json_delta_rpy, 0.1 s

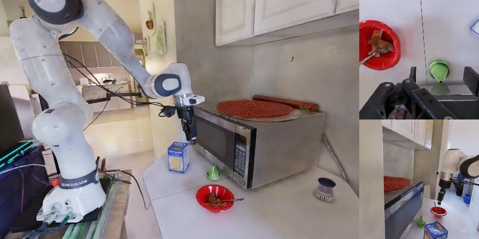R 442 114 222, 13 -9 -99, -12 99 -10, 67. Camera 287 -615 537, 14 95 -27, 99 -15 -4

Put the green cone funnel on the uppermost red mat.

{"arm": {"position": {"x": 10.0, "y": 3.1, "z": -10.5}, "rotation": {"roll": 0.7, "pitch": -0.7, "yaw": -0.6}, "grip": 0.75}}
